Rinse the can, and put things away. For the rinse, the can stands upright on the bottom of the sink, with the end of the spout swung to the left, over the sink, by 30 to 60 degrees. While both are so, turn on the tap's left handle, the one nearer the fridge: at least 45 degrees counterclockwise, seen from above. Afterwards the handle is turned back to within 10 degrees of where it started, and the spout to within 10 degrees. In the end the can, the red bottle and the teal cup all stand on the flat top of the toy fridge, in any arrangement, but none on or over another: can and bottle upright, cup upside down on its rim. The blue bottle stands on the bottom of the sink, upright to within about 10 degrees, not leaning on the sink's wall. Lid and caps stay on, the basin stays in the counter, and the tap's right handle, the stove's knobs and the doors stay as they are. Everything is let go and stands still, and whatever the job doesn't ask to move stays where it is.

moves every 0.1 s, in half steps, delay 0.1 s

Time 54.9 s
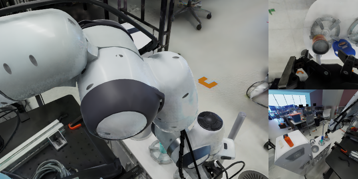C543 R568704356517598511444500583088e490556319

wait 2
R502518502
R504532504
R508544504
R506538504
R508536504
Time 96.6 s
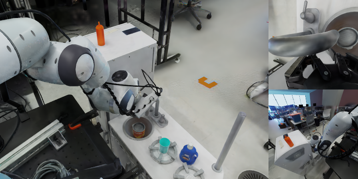C543 R511722447529592525432539438045e448584367

R509498530514504504500
R511500530514504504500
R513502522512502500500
R513506516510502498500
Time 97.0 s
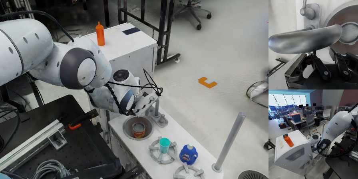C543 R511720450527592528429539441045e449584366

R510508512508500498500
R510510510506500498500
R510508510506500498500
R512508508506500496500
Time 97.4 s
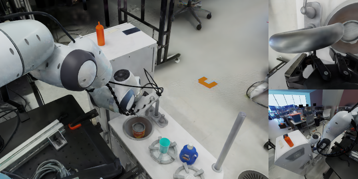C543 R511720450526592529429539442045e450584365

R506496502506500496500
R502480498504500496500
R496464492
R491454484
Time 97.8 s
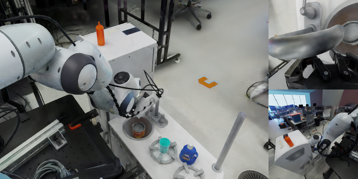C543 R511721450528591532429541443045e450585365

R485438470496492500500
R479424459494484500500
R472412447490474502500
R468404435488468504500
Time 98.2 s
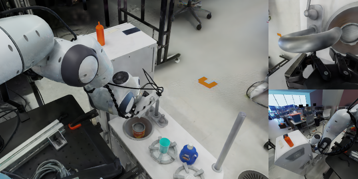C543 R511717449528590534432544440045e452579366

R466398427486466506500
R461396423486466506500
R462416437488474506500
R464438453492484504500
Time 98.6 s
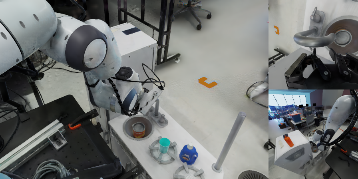C543 R510707442522591534442541429045e459565365

R467458467494492504500
R469472475496496502500
R475478481
R481478483
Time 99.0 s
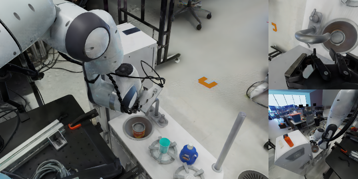C543 R508703439520592533445539426045e461557364

R485482482
R487490482
R491498482
R496504486
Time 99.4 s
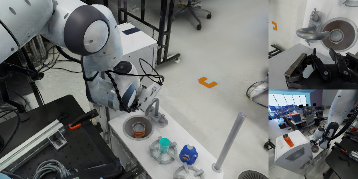C543 R506699438519592533446538425045e461554364

R500506492
R502506498
R504504502
R504504506
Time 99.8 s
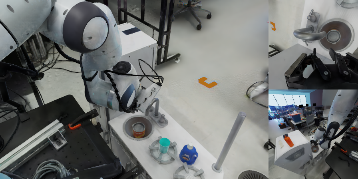C543 R505700436519593532446537425045e461552365

R504504506
R504502506
R504502506
R504504506
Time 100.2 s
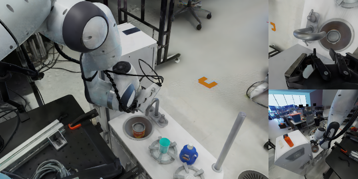C543 R506700436519593532445537425045e461552365

R504504504
R504504504
R502504504
R502506502
R500506502
R500506500
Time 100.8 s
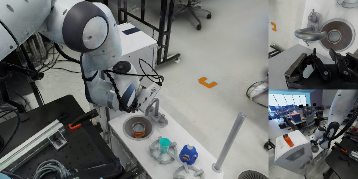C543 R506699437519593532445538425045e461553365

R500504500
hold
hold
hold
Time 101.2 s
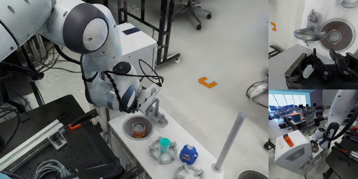C543 R506700437519593532445538425045e461553365

hold
R510498492498504504500
R519498481498510506500
R527498473498516508500
R531498467496520510500
R531498469494524514500
